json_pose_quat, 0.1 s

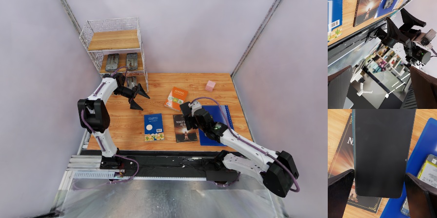R 247 -157 115, 71 27 -65, 40 -91 6, 76. L 317 143 209, -7 -84 -54, 42 -52 74, 83. Camera -114 11 864, 51 2 -86, 2 -100 -1
{"right": {"position": [0.247, -0.157, 0.115], "rotation": [0.059, -0.887, -0.199, -0.412], "gripper": 0.076}, "left": {"position": [0.317, 0.143, 0.209], "rotation": [0.458, 0.861, 0.173, -0.136], "gripper": 0.083}}

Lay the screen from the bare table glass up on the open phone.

{"right": {"position": [0.234, -0.181, 0.116], "rotation": [0.027, -0.928, -0.116, -0.352], "gripper": 0.061}, "left": {"gripper": 0.084}}
